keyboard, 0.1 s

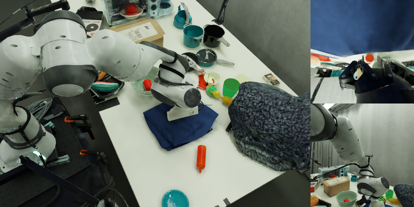R 60 908 717, -20 74 64, -96 -1 -30, 53. Camera 929, 0 81 58, 100 0 0

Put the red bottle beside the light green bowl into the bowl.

> x4
